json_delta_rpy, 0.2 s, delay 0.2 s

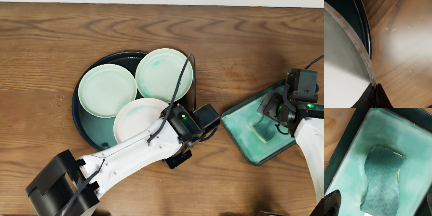R 317 -319 114, 36 -21 -91, -50 -86 0, 84. L 206 3 105, 7 13 -99, -81 -57 -13, 3. Camera 29 16 901, 35 0 -94, 2 -100 1

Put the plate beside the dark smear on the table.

{"left": {"position": {"x": 0.4, "y": -0.5, "z": 0.9}, "rotation": {"roll": -0.4, "pitch": -0.2, "yaw": 0.1}, "grip": 0.00}}
